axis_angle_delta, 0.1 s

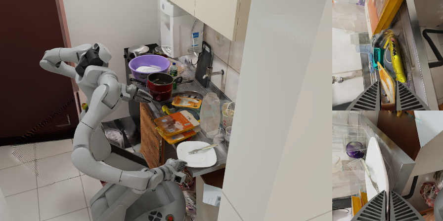R 328 -332 32, 76 48 -43, -38 -21 -90, 5. L 329 242 113, 87 -24 -44, -41 15 -90, 28. Camera -221 -1446 1234, 30 77 -56, 93 -37 0

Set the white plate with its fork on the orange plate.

right position: 0.0 -0.1 0.2; rotation: 0.86 0.19 -0.48 0.1; gripper: 0.0
left position: 0.0 0.0 0.0; rotation: 0.88 -0.38 0.27 0.1; gripper: 2.9
